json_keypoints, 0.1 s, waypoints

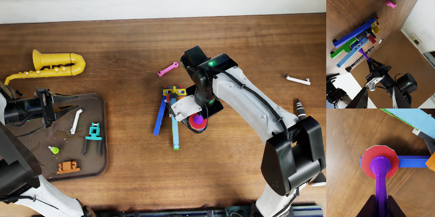R 316 -95 116, 1 -2 -100, 89 45 0, 12. L 333 278 181, 32 -87 -37, 78 2 63, 25. Camera 27 35 890, 36 -1 -93, -4 -100 0
{"right": {"points": [315.5, -92.2, 236.3, 302.1, -101.9, 116.4, 330.6, -87.3, 116.3]}, "left": {"points": [295.1, 382.9, 225.7, 350.8, 278.8, 194.9, 316.1, 278.1, 166.8]}}

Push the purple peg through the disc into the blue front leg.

{"right": {"points": [316.4, -94.6, 237.3, 302.7, -89.4, 117.3, 330.1, -101.6, 117.4]}, "left": {"points": [295.4, 381.9, 226.4, 351.3, 278.0, 195.1, 316.2, 277.3, 167.1]}}
